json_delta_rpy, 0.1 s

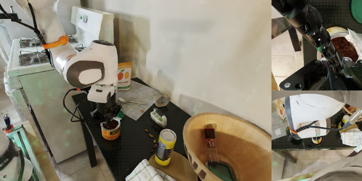R 355 -25 70, -4 0 -100, 99 -16 -4, 9. Camera 124 -424 537, 59 60 -54, 73 -68 5

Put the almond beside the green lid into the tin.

{"arm": {"grip": 0.00}}
